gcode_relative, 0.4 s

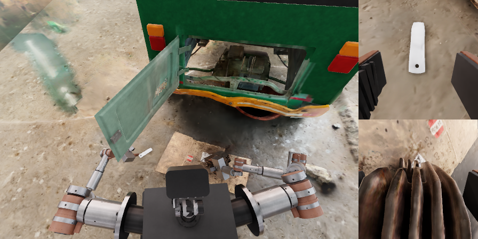R 348 -218 148, 50 35 -79, 75 27 60, 72. L 504 357 118, 35 -51 -78, -82 -57 1, 51. Camera -132 20 1477, 56 -1 -83, -6 -100 -2

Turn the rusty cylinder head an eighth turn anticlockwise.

T1 G91 G1 X-19.5 Y-7.6 Z27.4 A0.0 B0.1 C0.1 S72.0
T2 G91 G1 X0.0 Y0.0 Z0.0 A0.0 B0.0 C0.0 S49.8
